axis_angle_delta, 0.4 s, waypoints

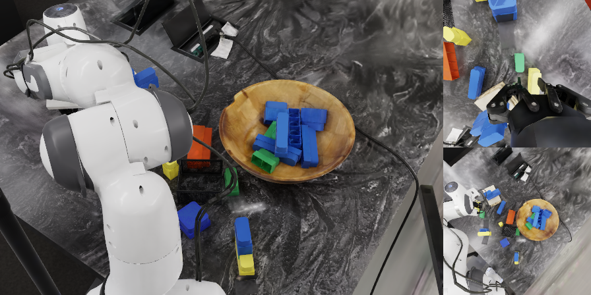R 407 446 93, -2 1 -100, -50 87 2, 50. Camera -258 -250 1070, 58 27 -77, 43 -90 0

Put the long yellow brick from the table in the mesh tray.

position: 1.4 4.3 -0.8; rotation: -0.48 -0.79 0.38 1.4; gripper: 5.0
